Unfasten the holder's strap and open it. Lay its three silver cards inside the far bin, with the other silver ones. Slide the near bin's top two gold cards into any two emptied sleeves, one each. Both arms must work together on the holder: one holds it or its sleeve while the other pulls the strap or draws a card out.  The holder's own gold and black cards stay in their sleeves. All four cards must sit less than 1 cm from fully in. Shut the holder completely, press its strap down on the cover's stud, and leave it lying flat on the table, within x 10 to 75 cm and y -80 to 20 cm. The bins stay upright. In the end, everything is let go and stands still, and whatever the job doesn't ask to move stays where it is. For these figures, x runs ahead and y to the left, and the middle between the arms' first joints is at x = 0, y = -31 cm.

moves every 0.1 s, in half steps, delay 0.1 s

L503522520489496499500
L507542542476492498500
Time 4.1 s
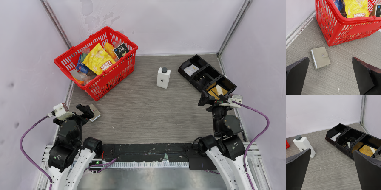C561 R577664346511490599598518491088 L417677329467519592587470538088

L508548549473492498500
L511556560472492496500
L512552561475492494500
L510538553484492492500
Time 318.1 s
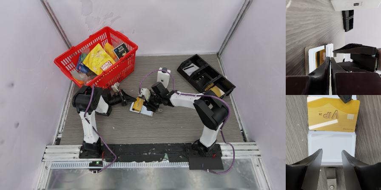C561 R500734358434573518525498597040 L482729372586520548526403495000

R517518492497502490500
R517518492497502490500
R517518492498502491500
R518518491497502490500
R518518491497502490500 L501500502
R517518492497502490500 L503502500
R517518492497502490500 L506504501
R518518491497502490500 L507508499
R517518492498502491500 L506508501
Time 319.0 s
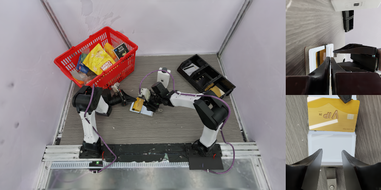C561 R500734358434573518525498597040 L482729372585520548526403495000

R517518492497502490500 L503506500
R517518492497502490500
R518518491497502490500
R518518491497502490500
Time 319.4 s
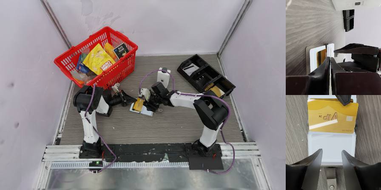C561 R500734358434573518525498597040 L482730372586520548526403495000

R517518492498502491500
R517518492497502490500
R517518492497502490500
R517518492497502490500
R517518492497502490500
R517518492497502490500
R517518492497502490500 L504498502
R517518492497502490500 L506500501
R517518492497502490500 L508500501
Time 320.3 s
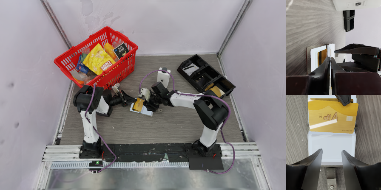C561 R500734358434573518525498597040 L483731372585520548526403495000

R517518492497502490500 L510500500
R517518492498502491500 L510498500
R517518492497502490500 L510496500
R518518491497502490500 L507494499
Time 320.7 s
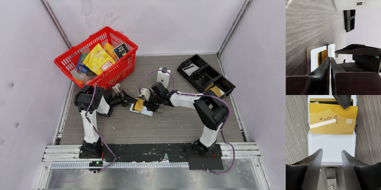C561 R500734358434573518525498597040 L483731372585521548526404496000

R518518491497502490500 L506494498
R517518492497502490500 L506494498
R517518492497502490500 L506494498
R518518491497502490500 L506494498
